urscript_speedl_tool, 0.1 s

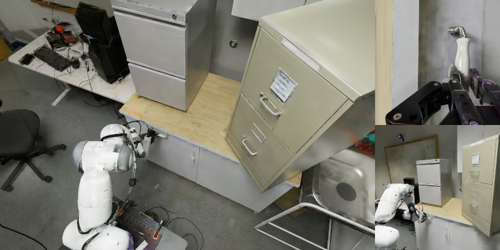R -202 1204 752, 63 49 60, -22 86 -46, 12. Camera 1117, 0 82 57, 100 0 0

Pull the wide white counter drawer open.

speedl(in_tool([0.032, 0.063, -0.101, -0.11, -0.01, -0.01]), a=5)
rq_move(255)
